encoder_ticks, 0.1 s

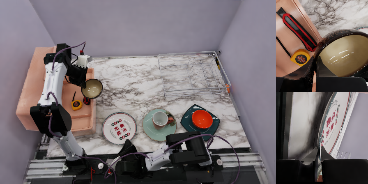R joints 95 115 49 17 52 -48, 114 79 21, 74 47 -47, 40 25 88, 5. L joints 4 105 109 -76 20 26, 373 298 209, 31 -29 -90, -44 -89 14, 7. Camera -154 17 924, 55 -1 -84, -3 -100 -1
3124,3356,2607,2245,2640,1497,5,2094,3238,3285,1183,2276,2348,7

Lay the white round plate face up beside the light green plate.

3124,3354,2606,2243,2640,1497,0,2089,3235,3281,1181,2274,2352,0
